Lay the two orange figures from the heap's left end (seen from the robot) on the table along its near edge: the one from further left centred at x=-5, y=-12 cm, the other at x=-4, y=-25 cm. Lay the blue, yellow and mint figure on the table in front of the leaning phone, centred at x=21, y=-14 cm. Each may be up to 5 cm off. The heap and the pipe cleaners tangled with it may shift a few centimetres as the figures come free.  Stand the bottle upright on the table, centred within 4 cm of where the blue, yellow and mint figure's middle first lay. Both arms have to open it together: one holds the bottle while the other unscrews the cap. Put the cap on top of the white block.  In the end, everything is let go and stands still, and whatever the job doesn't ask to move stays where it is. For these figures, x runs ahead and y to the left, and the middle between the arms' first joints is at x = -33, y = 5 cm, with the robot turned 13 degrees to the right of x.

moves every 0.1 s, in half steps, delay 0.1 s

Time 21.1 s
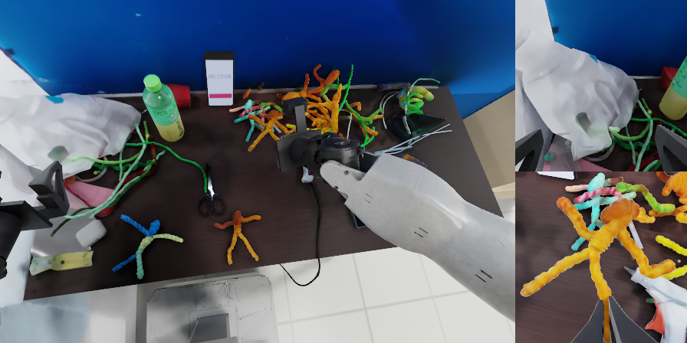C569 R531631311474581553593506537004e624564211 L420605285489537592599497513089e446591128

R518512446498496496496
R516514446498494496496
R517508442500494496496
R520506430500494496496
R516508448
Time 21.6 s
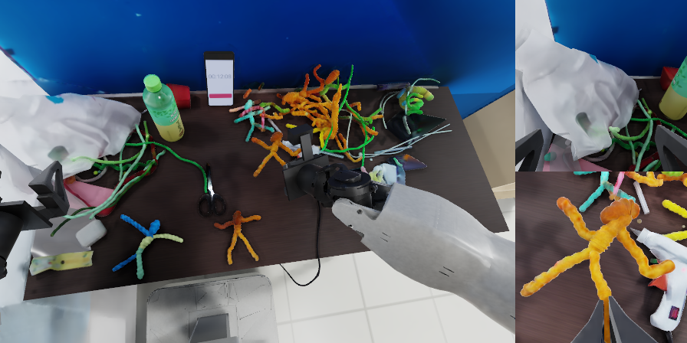C569 R535633296473582551591504541004e631558205 L420605285489537592599497513089e446591128

R514510445498494498496
R515508439500494498496
R518506430498492496496
R517510444496494496496
R514514447498496498496e513484471
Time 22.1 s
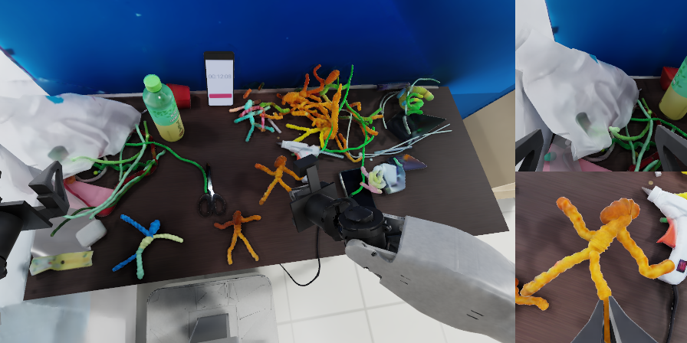C569 R538636280473584547589503546004e637551199 L420605285489537592599497513089e446591128

R515516441500496498496e514482467
R514522429500494498496
R511524439496494498496
R508526467
R505528489
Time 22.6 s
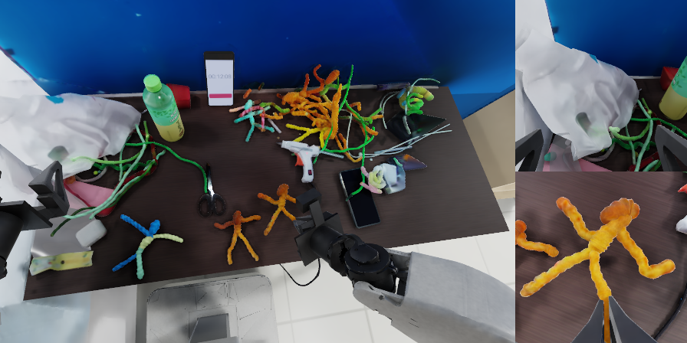C569 R540641268472585546587502549004e640547194 L420605285489537592599497513089e446591128

R503528492
R503528490
R497524488
R497518492
R498516496
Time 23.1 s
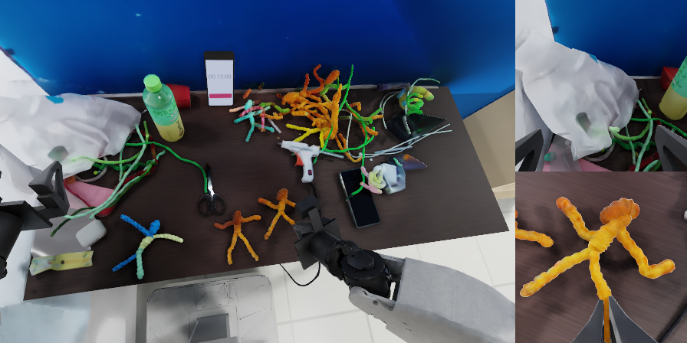C569 R541646267473584547587501549004e639549193 L420605285489537592599497513089e446591128

R498514496
R499516494
R499514494
R498510496
R496504498
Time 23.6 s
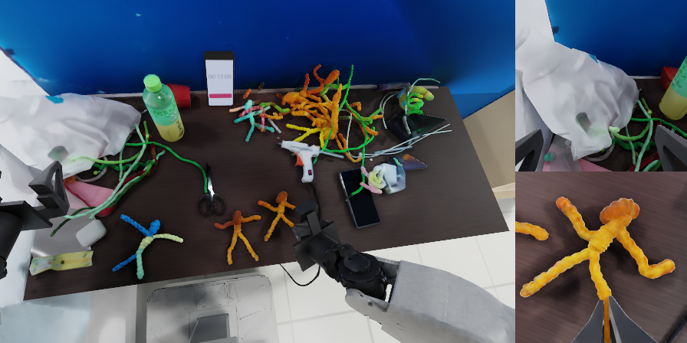C569 R542649266473584547587501549004e638550192 L420605285489537592599497513089e446591128

hold
hold
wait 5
R498466500500498500525
R494430499500498500525
R466438496500488498519
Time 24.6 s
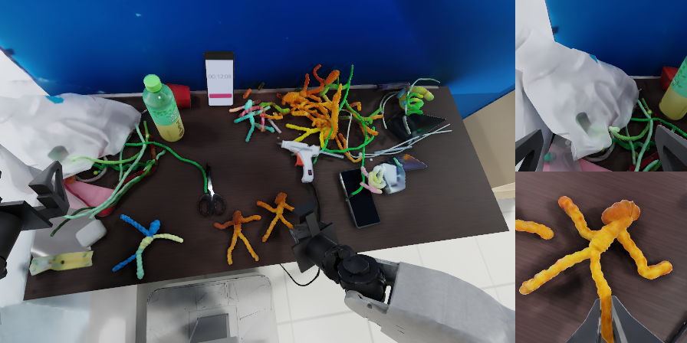C569 R540644264471584546587502550025e638551192 L420605285489537592599497513089e446591128

R446466500502480498500
R429486502502478500500
R420492497500478502500
R421496501502478502500
R419498503504478502500e461554510
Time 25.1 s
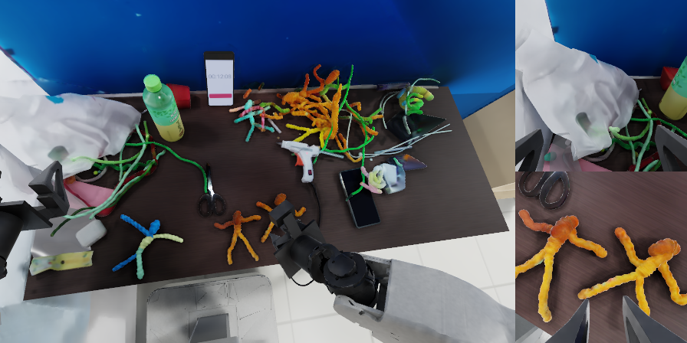C569 R524640263464584541576501565027e635555195 L420605285489537592599497513089e446591128

R449498504502488502500e473538505
R450502500500488502500
R438504497500480500500
R425502503502478500500
R445494510502488502500
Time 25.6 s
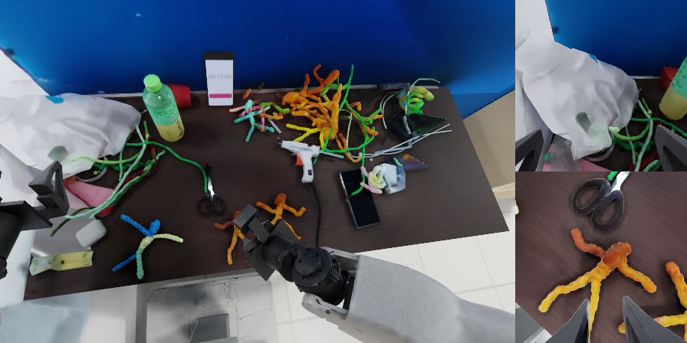C569 R509642262457584534564501577027e627564198 L420605285489537592599497513089e446591128

R449496508502486502500
R439502501502480500500
R428506500502478500500
R445494508502486502500
R449494508502486500500
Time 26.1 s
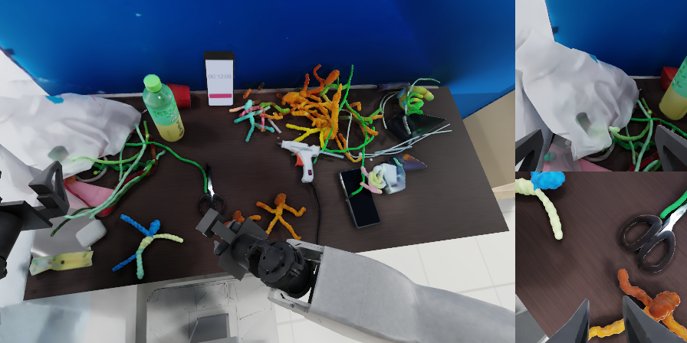C569 R494642260451582528552502586027e619571205 L420605285489537592599497513089e446591128

R441502503502482498500
R429504502502480500500e459518558
R443494507502486502500e470510551
R458492515504488502500
R464494518504490500500
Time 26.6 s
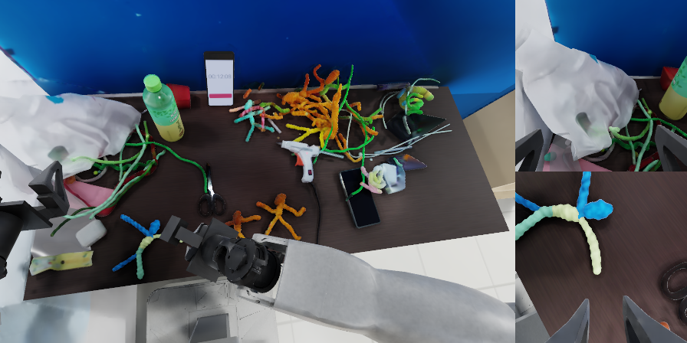C569 R482642259447582521539502592027e611575214 L420605285489537592599497513089e446591128

R467502506502490498500
R466498500500492500500
R474498501500494500500e486496535
R481498504502494500500e492492535
R486494515
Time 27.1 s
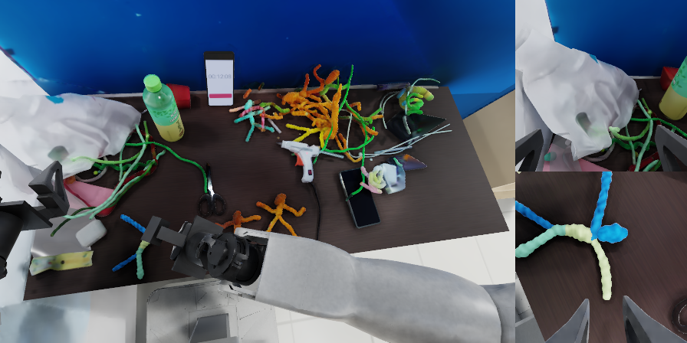C569 R475644257446583516531502595027e607577220 L420605285489537592599497513089e446591128

R486492518504498500500
R483498504500496500500
R483498504500494500500e491494527
R492500503e495490528
R497496510
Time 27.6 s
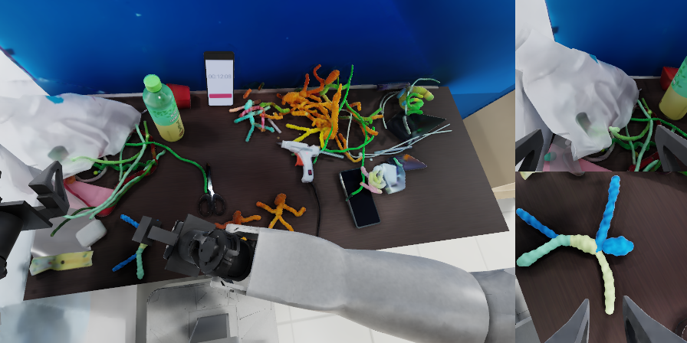C569 R471644257445583514528501596027e605576224 L420605285489537592599497513089e446591128

R500494514
R501498506
R502498504
R502498504
R502498504
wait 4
R491516505
R485528508
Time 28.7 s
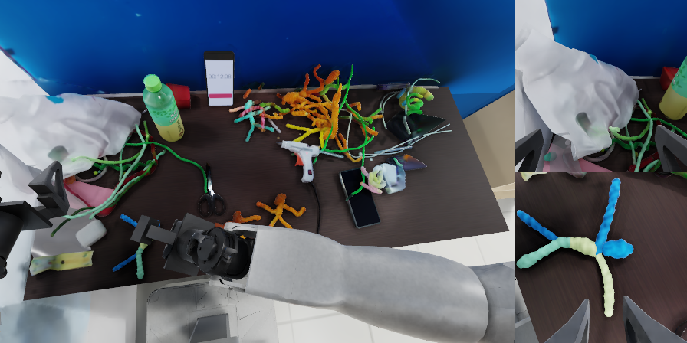C569 R471644259445582516529501596027e604576226 L420605285489537592599497513089e446591128

R483532508
R482524502
R484520498
R486516498
R490514501e490498517
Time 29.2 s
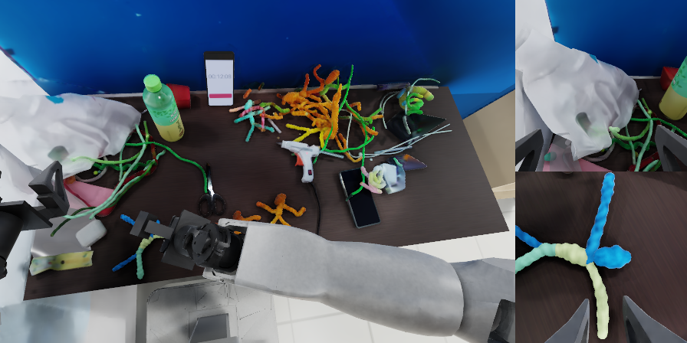C569 R468650262446582516530501596027e600578227 L420605285489537592599497513089e446591128

R490514499e492496519
R491512505
R489510509
R492506501
R496502500
